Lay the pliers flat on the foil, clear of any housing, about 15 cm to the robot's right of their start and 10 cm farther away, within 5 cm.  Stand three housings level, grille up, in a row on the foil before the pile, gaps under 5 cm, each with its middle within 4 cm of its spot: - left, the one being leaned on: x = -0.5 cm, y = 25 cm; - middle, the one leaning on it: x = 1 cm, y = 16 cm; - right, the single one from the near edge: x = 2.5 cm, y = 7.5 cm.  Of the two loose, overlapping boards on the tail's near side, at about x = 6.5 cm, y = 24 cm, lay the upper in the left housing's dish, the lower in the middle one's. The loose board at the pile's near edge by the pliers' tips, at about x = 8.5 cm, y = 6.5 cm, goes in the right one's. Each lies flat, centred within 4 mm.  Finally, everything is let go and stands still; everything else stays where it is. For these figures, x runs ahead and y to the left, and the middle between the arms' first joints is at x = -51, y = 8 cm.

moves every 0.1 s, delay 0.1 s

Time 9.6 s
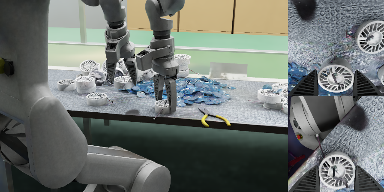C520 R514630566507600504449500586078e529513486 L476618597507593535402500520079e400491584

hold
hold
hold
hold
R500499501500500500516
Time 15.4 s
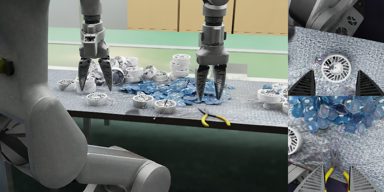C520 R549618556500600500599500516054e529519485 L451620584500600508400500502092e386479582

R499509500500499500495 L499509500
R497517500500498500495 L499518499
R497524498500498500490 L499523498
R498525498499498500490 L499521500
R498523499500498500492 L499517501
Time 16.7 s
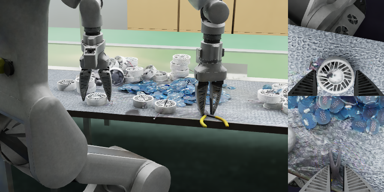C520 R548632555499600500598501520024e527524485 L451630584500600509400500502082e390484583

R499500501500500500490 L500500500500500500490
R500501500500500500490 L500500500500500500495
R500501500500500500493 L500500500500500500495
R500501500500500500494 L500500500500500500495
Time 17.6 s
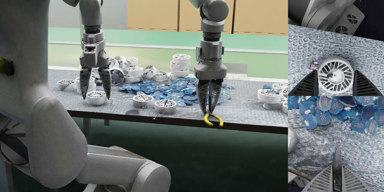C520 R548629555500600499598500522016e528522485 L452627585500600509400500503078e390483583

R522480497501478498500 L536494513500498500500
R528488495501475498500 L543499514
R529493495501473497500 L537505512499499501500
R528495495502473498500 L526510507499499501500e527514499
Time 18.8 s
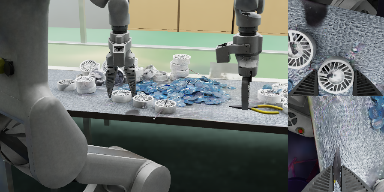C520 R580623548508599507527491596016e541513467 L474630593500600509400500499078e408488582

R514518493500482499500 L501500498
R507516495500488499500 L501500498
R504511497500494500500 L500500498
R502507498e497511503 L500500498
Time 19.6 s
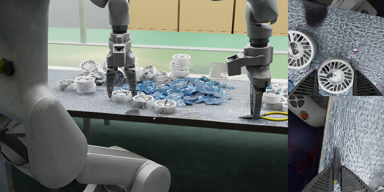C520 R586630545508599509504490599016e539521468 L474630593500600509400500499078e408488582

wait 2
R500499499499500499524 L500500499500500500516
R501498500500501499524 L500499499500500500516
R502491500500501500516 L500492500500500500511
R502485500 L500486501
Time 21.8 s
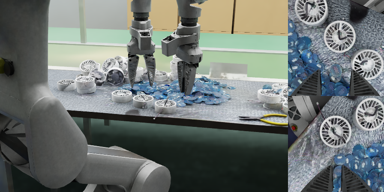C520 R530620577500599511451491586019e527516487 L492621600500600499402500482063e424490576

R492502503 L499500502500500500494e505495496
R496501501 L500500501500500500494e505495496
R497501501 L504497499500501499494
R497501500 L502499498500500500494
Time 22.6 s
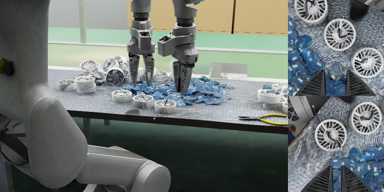C520 R527620578500599511450491586019e526516488 L492621601500600500402500482044e425489575

hold
hold
hold
hold
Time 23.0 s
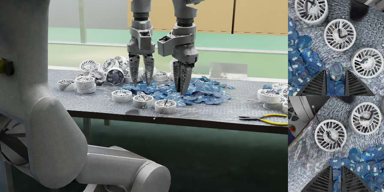C520 R527620578499599511450491586019e526517488 L492621601500600500402500482040e425489575

hold
R499509500500499500500 L500508500
R499518499 L500517499
R499521498500498500500 L499521499
R500519498 L499519500
R500515499 L499516501
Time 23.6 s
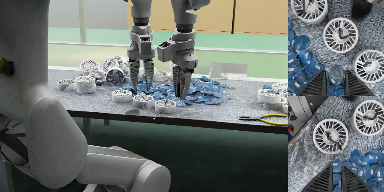C520 R527626578499599511449490585019e525520489 L492627600500600500402500481040e426492575

R500513499 L499514501
R501510499 L499511501
R501508500 L499508501
R501506500 L499506501
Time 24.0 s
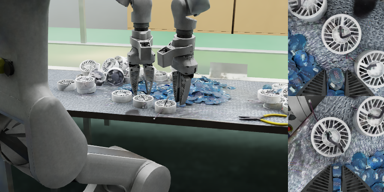C520 R527630578499599511449490585019e524522489 L492631600500600500402500481040e428495575

R501505500 L499504501
R501503499 L499503501
R501502499 L499502501
R501502499500499499495 L499502501500500500495
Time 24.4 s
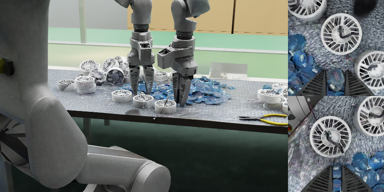C520 R527631578498599511449490585019e523524490 L492632600500600500402500481040e428496575

R502502499500499499495 L499502501500500500495
R502501499500499499495 L500502501500500500495
R502501499500499499495 L500502501500500500495
R502501499500499499495 L500502501500500500495
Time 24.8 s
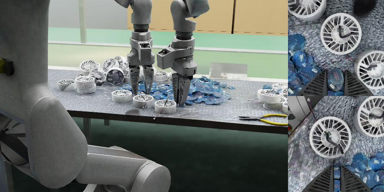C520 R526631578499599511448490585012e523523490 L492632600500600500402500481035e428496575

R502501499 L500501500500500500495
R502501500 L500501500500500500495
R502501500 L499501500500500500495
R502501499 L499501500500500500495
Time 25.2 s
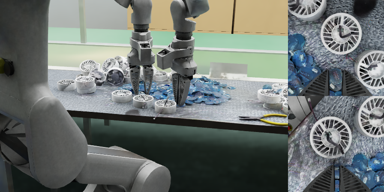C520 R527631578499599511448490585010e523523489 L492632601500600500402500481028e428496575

L500501500500500500495
L500501500500500500495
L500501500500500500508
hold
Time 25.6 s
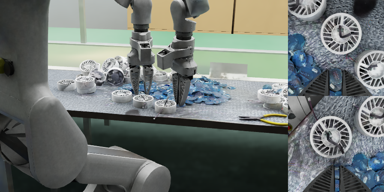C520 R527631578499599511448490585010e523523489 L492632601500600500402500481028e428496575

hold
hold
R501496499 L500496500
R502491500 L500491501
R503483501499500500500 L501483501
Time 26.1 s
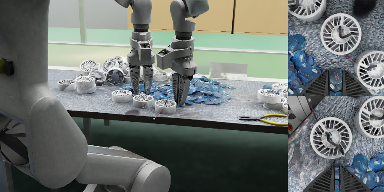C520 R526631577499599511447490585010e523523489 L492631600500600500402500482028e428495575

R503478502498501500500 L502478501
R501475502 L500476500
R498476501499500499500 L498476500
R489482491498500498500 L485483493
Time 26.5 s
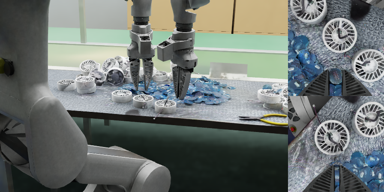C520 R526624577499600508448493585010e524519490 L492624600500600500402500482028e425491575

R479489483497500498500 L473491487
R474495476496500499500 L466495484
R473498475496500499500 L465496485
R481504482497500499500 L474501490
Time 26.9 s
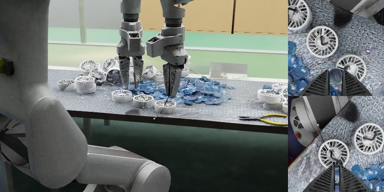C520 R517621570500600503448497585010e527513487 L481622594499600499402499482028e416484578

R489508489 L484505494
R496508494 L491506498
R498507497e498494502 L495505499
R501504499e497494503 L499502501
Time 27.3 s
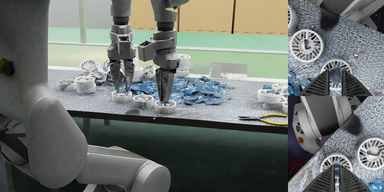C520 R512624565500600501448500585010e529511486 L474624591500600499402499482028e411482579

R500498503 L499501502
R500498502 L499501502
R501498502
R501498501
R501498501
hold
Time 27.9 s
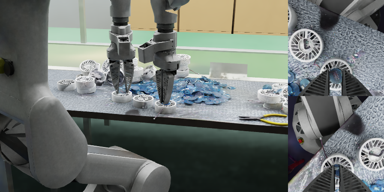C520 R512625565501600501448500585010e528509487 L474624591500600499402500481028e410482580

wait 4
L499500501
hold
hold
R500500500499500499509 L501499500500501500514
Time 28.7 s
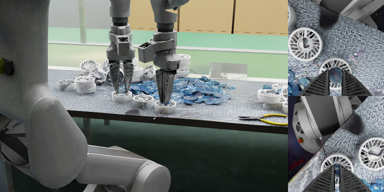C520 R512625565501600501448499585010e528509487 L474624592500600500402500481028e410482580

R500500500499500499509 L501499500500501500512
R501499501500500500506 L500498500500500500508
R501499500 L500497500
R500493500e499489501 L500491500
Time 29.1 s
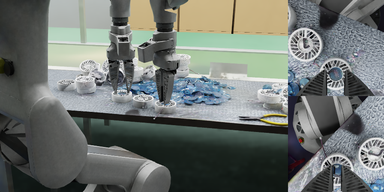C520 R512624565502600501448500585018e528509487 L474624592500600500402500482039e410482580

R499487500e499485501 L500485500
R499477502501499498500 L509484506501508502500
R499473501 L517485512502516503500
R507465498503500495540 L522492515503523505495
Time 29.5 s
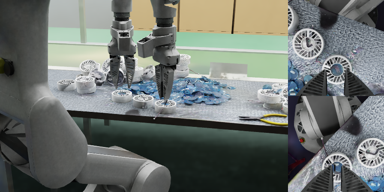C520 R512619565502600501448500585018e528503486 L476619594498600501401498489039e412481578

R514459495504500493540 L521499514503526506495
R527472487505500493525 L521502512503527507494
R538488480505500493506 L521503512503526507494
R533498482503501495500 L521505512503526507495
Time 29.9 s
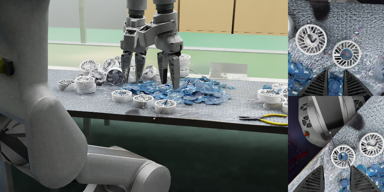C520 R518608561510599506447500585058e532492480 L484618601492599508403490523031e425485574

R523499488503501496500 L521507512502527507494
R515501493502500498500 L515507506501518505494
R510501495 L510507501500509503494
R506500498 L506504500500504501500
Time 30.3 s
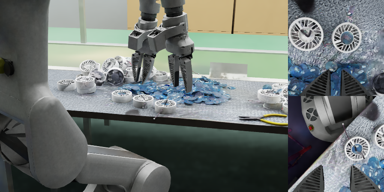C520 R527609556514599509448500585059e536489474 L491619606488598514415482549022e438494567

R503499499 L502502499
L501501498
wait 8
L500507498500499500500
L499514496500497499500
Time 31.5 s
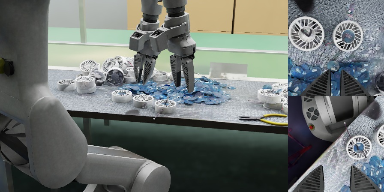C520 R528609555514599509448500585059e536489473 L492621605487598514416482551020e440496565

L499517496501497499500
L497516499501497500500
L498513501500497500500
L499512504500497500500
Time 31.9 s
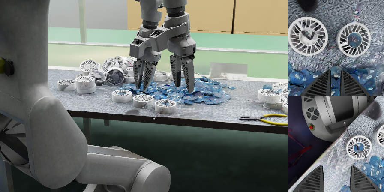C520 R528609555514599509448500585059e536489473 L492626604488598514414482548020e440498565

L500509505e507508493
L500508504e507507493
L502504501
L501504500
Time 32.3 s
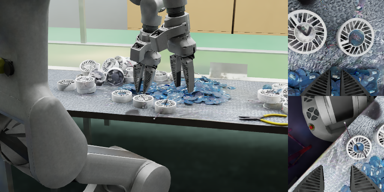C520 R528609555514599509448500585059e536489473 L492630605487598514413482547020e442501564

L500503500
L500502501
hold
hold
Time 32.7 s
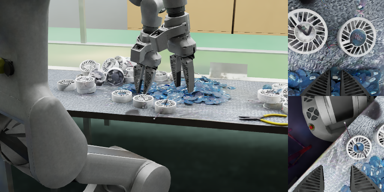C520 R528609555514599509448500585059e536489473 L492631605488598514413482547020e443503563

L499501500500500500495
L499502500500500500495
L500502500500499500495
L500501500500499500495
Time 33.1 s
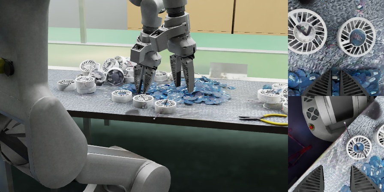C520 R528609555514599509448500585059e536489473 L492631606487598514414482547016e443503563

L500501500500499500495
L500501499500499500495
L499501500
L499501500
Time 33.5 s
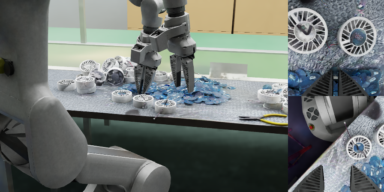C520 R528609555514599509448500585059e536489473 L492631606487598514413482547010e443503563

hold
hold
L498499497
L496497494
L495490494
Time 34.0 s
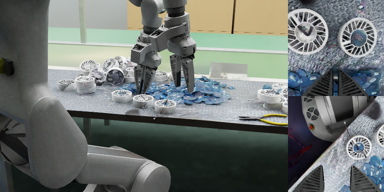C520 R528609555514599509448500585059e536489473 L492631605487598514413482547010e442502563

L497484497
L499474498498499497500
L499469496496499496500
L503476481495499495500
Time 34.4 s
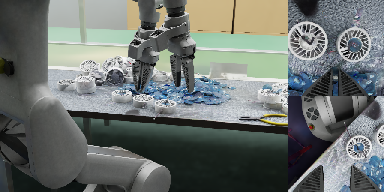C520 R528609555514599509448500585059e536489473 L491625601489599512413484547010e438495566

L507487465495500494500
L509495457494499493500
L509497457494499494500
L506503470495499495500
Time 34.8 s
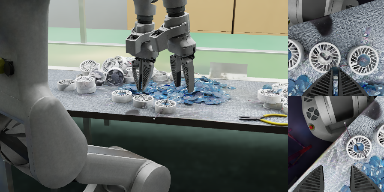C520 R528609555514599509448500585059e536489473 L493621587496600504413495548010e432487570

L503508482497499497500
L501508493
L500507497
L500504500
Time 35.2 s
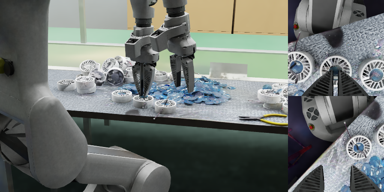C520 R528609555514599509448500585059e536489473 L494624579500600500412500548010e430486571

L499502501
hold
L499500502
L500500503
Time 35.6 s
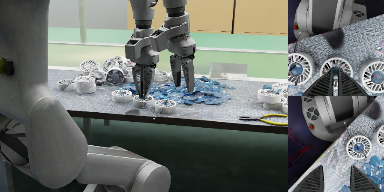C520 R528609555514599509448500585059e536489473 L494625579500600500412500548010e430486571

L500500503
L500499503
hold
hold
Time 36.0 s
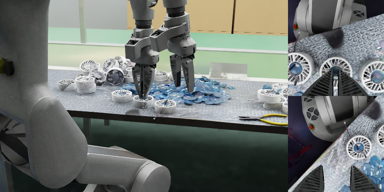C520 R528609555514599509448500585059e536489473 L494625579500600500412500548010e430486571

hold
hold
L500500502
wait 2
L499500499499500500508
L499500499499500500508
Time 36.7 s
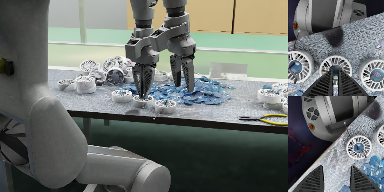C520 R528609555514599509448500585059e536489473 L494624580500600500412500548011e430486571

L499499499500500500506
L500499498
L500492500
L501486501
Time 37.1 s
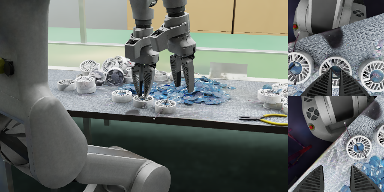C520 R528609555514599509448500585059e536489473 L494624580500600500412500548017e429485571

L501477500501500498500
L502471498503500497500
L502463499507499496540
L501458499510499495540
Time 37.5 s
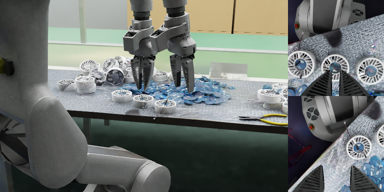C520 R528609555514599509448500585059e536489473 L494616579502600504412500548025e426479571

L497470493509500495527e475474501
L494485489507500495508e479485503
L493498488503499497500
L496502493
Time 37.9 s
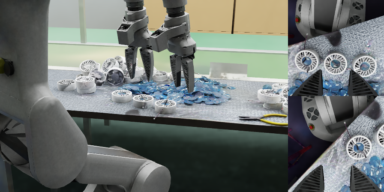C520 R528609555514599509448500585059e536489473 L492607576507599514412500548059e419470571

L500502498
hold
hold
hold
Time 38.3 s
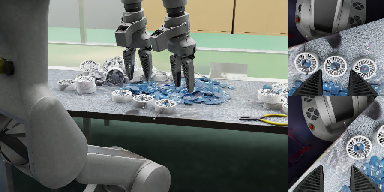C520 R528609555514599509448500585059e536489473 L491607575508599515412500547059e418470571

hold
hold
hold
hold
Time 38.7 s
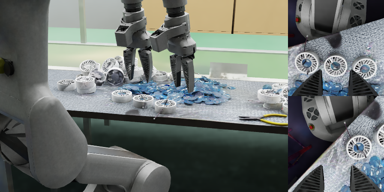C520 R528609555514599509448500585059e536489473 L491607575508599515412500547059e418470571

hold
hold
hold
hold
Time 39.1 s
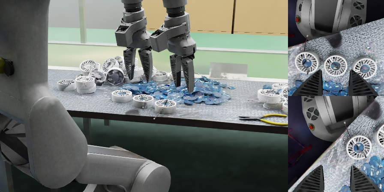C520 R528609555514599509448500585059e536489473 L491607575508599515412500547059e418470571

hold
hold
hold
hold
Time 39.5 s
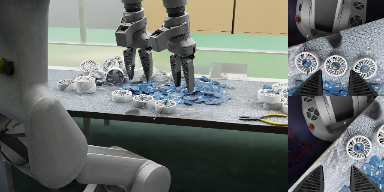C520 R528609555514599509448500585059e536489473 L491607575508599515412500547059e418470571

done
